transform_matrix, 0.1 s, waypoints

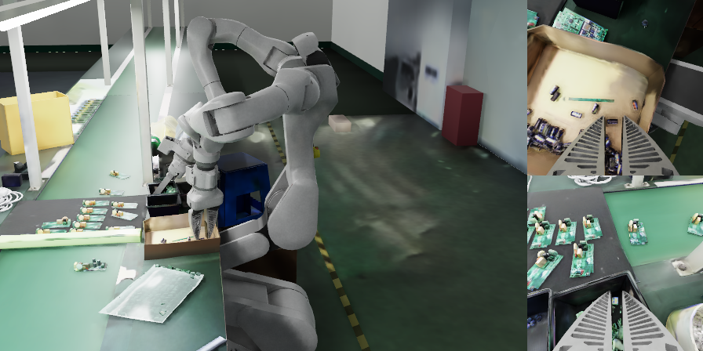R 215 -204 26, 60 -9 -79, -15 -99 0, 15. L 39 136 22, 8 -16 -98, -88 -47 0, 28. Base. Camera -54 1752 802, -5 -94 -34, -100 6 0
right matrix: 0.784 -0.153 0.601 0.215 -0.121 -0.988 -0.093 -0.204 0.608 0.000 -0.794 0.026; gripper: 0.015
left matrix: 0.463 -0.883 0.082 0.039 -0.868 -0.470 -0.161 0.136 0.181 0.003 -0.984 0.022; gripper: 0.028
base: 0.000 0.000 0.000

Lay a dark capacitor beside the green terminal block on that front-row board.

right matrix: 0.784 -0.145 0.603 0.215 -0.117 -0.989 -0.086 -0.203 0.610 -0.003 -0.793 0.024; gripper: 0.016
left matrix: 0.462 -0.883 0.078 0.043 -0.869 -0.469 -0.160 0.135 0.178 0.006 -0.984 0.021; gripper: 0.027
base: -0.001 0.000 0.000
